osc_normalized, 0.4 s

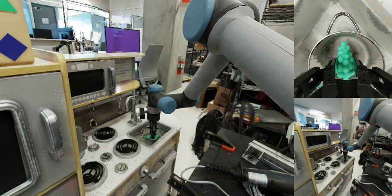R 677 -196 -23, 0 0 -100, 72 -70 0, 33. Camera 237 397 488, 60 -72 -35, -76 -65 5

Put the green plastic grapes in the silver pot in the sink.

[0.003, 0.002, -0.012, 0.000, 0.000, 0.000, 1.00]
